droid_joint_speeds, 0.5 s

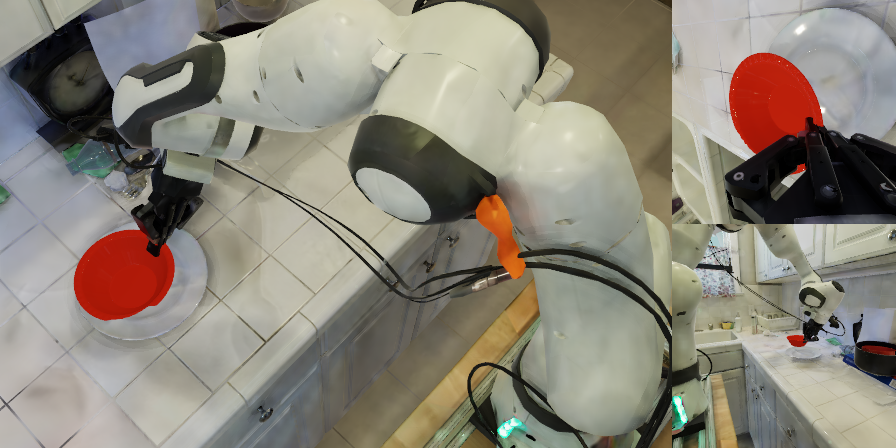R joints 25 26 -14 -116 60 129 147, 560 233 101, -5 60 -80, 4 -80 -60, 3. Camera 14 410 1077, 33 -35 -87, -73 -69 0

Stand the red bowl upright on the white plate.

[-0.06, 0.18, 0.03, 0.05, 0.17, 0.07, -0.17, 1.00]
